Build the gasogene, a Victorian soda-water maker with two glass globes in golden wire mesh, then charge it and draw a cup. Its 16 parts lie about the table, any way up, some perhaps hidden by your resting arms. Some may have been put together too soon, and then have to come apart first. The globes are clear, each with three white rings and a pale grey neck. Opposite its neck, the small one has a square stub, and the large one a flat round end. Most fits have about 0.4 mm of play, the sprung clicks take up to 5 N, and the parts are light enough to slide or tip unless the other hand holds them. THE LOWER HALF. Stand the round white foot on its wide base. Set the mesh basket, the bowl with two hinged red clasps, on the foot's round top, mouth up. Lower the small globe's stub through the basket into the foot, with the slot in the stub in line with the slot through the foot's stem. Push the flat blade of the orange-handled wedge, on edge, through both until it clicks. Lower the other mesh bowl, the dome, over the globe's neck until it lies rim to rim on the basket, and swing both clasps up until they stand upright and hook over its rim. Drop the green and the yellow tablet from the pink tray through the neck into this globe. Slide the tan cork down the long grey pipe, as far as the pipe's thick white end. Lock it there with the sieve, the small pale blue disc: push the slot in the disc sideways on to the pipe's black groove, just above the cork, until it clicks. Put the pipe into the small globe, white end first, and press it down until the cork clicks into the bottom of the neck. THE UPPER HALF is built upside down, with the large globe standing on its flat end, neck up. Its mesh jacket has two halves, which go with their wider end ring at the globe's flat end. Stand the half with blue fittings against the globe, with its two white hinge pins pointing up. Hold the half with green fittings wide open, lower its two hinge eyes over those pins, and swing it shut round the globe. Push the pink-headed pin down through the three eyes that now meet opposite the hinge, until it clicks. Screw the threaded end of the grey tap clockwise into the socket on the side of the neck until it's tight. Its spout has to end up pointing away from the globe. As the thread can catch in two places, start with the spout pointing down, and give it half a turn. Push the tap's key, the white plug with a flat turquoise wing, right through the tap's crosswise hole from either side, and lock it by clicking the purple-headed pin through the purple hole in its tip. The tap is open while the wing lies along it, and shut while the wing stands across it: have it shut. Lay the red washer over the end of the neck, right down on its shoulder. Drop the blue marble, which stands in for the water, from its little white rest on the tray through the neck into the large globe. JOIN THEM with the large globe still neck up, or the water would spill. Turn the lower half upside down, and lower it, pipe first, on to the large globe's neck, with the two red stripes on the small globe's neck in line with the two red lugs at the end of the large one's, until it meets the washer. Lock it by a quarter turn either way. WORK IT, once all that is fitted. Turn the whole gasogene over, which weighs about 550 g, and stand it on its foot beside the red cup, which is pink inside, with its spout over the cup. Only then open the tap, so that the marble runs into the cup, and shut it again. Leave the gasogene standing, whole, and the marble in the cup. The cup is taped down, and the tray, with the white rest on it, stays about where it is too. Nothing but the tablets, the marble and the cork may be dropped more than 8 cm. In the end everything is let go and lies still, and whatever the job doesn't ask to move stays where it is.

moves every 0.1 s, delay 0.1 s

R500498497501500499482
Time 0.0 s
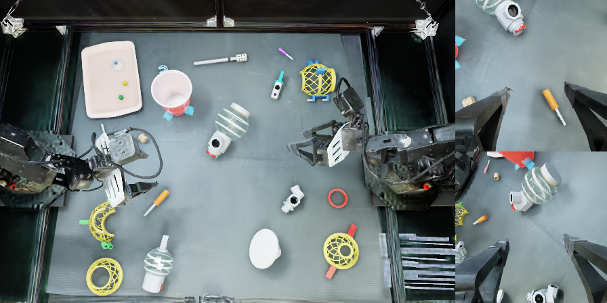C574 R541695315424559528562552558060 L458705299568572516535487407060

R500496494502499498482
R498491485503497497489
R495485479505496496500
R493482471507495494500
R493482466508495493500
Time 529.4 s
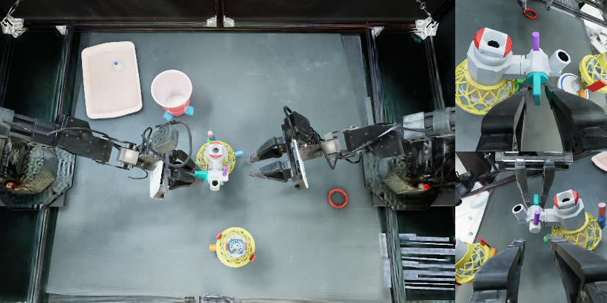C574 R515695299406531485496534594024 L487708295589544484504458409020

L500498499
L497496500
L493496501
L487492502
L484488502
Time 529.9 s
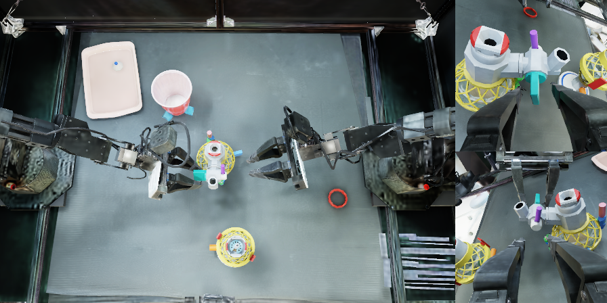C574 R515695299406531485496534594024 L486708295589544484504459409030

L484487504
L487490504
L489492505
L490493504
L491494504
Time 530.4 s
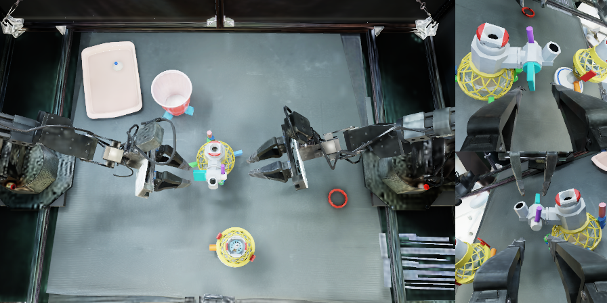C574 R515695299406531485496534594024 L480705295589543483503459409030

L492494504
L492494504
L493494504
L495496504
L497498504
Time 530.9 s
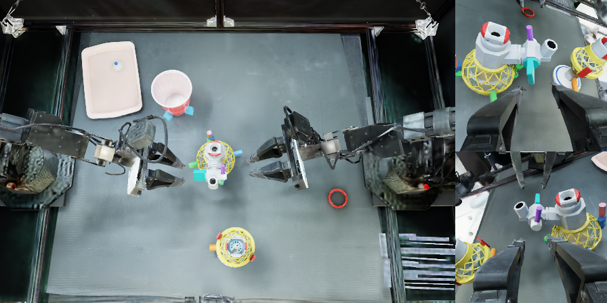C574 R515695299406531485496534594024 L477703296589543483503459409030

L499498503
L500498502
L500499502
L500498502
L500498502
hold
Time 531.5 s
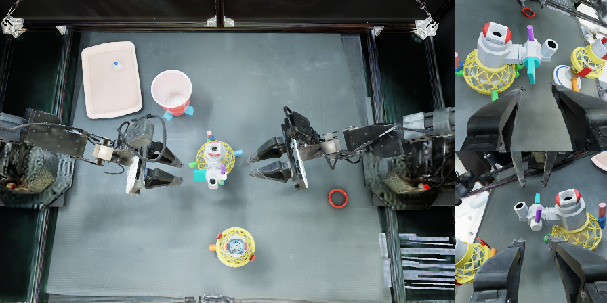C574 R514695299406531485496534594024 L476702296589543484503458409030

hold
hold
hold
hold
R503506499503500496536
R505511499505500493536
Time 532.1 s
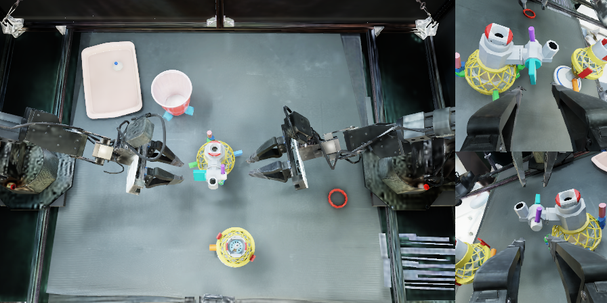C574 R515696300406532486497533594037 L476702297589543484504458409030

R513521496511499485523
R519529493514498479505
R542541486521493467500
R536531489516493473500
R535526495517494475500
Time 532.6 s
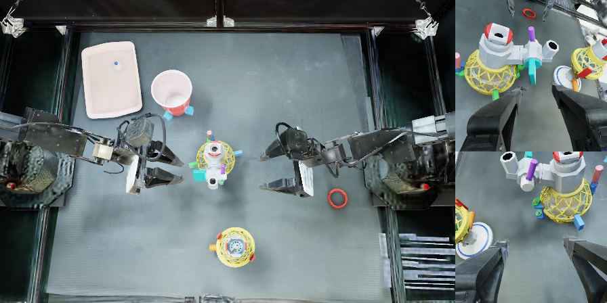C574 R524706297420560492501514599059 L476702297589543484504458409030

R535525494514492475500
R544523488512489473500
R550521483508489471500
R553515483508488472500
R554511486508487473500
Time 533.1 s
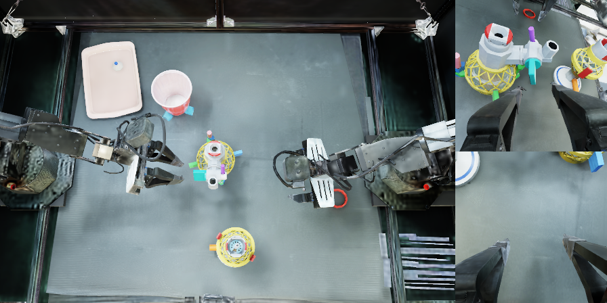C574 R541716294450587498488495599059 L476702297589543484504458409030

R555507487507486474500
R555504489507485474500
R553500490506485476500
R551498491505485477500
R540497494503488482500
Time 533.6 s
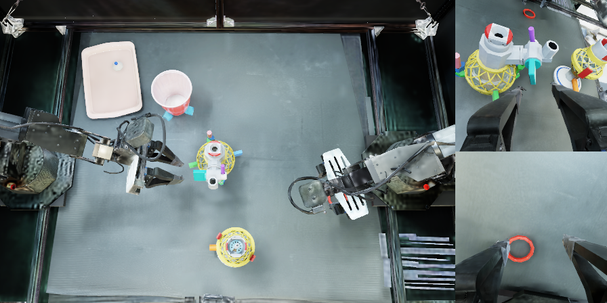C574 R563718290485599502464493593059 L476702297589543484504458409030

R529497496502491487500
R516498498501496492500
R508499498501498496500
R504500498
R503501499
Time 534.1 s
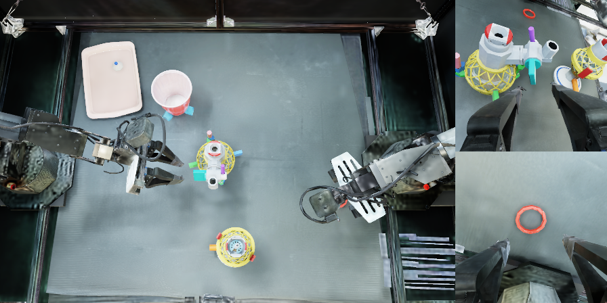C574 R572716288498600503455497589059 L476702297589543484504458409030

R503501499
R503501499
R502501500
hold
hold
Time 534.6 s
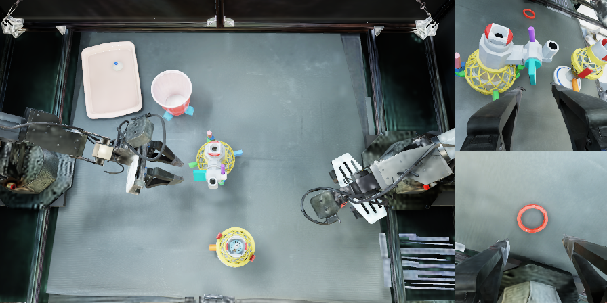C574 R572717288499600503454497589059 L476702297589543484504458409030

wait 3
R500504500
R501507500
R501514500500501499500
R504521501
R506524502
R506523502
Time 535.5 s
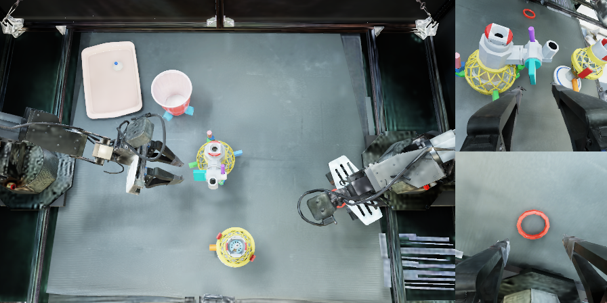C574 R571722288499600503455497589059 L476702297589543484504458409030

R505516502
R505512502
R506510502
R506508502
R506505502
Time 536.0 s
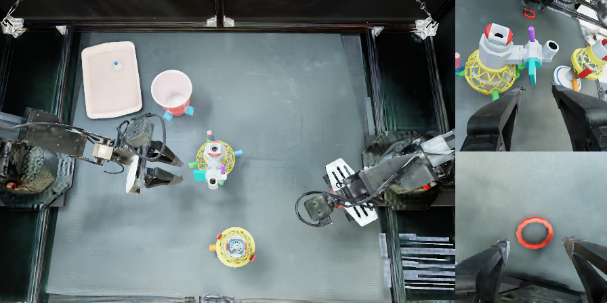C574 R571726288500600503455497589059 L476702297589543484504458409030

R506505502
R506506503
R506509503
R505510503
R506509502
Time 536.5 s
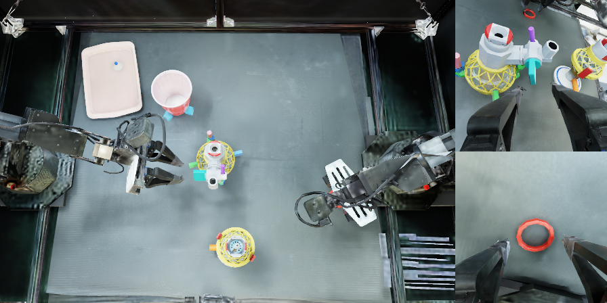C574 R571728288500600503455497589059 L476702297589543484504458409030

R505509502
R505510502
R506509503
R506507503
R506506503
